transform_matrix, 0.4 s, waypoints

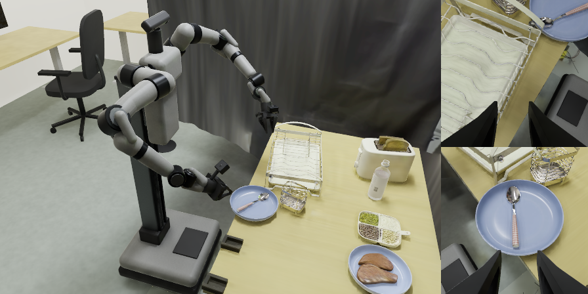R 415 -250 165, 52 63 -57, 77 -64 1, 35. L 501 164 211, 31 -55 -78, -87 -49 0, 29. Base. Camera 702 -1241 1076, -25 79 -56, 95 30 0
right matrix: 0.362 0.771 0.524 0.415 0.445 -0.637 0.629 -0.250 0.819 0.006 -0.573 0.165; gripper: 0.035
left matrix: 0.387 -0.869 0.308 0.501 -0.676 -0.495 -0.546 0.164 0.627 0.004 -0.779 0.211; gripper: 0.029
base: 0.000 0.000 0.000

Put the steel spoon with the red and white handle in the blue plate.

done
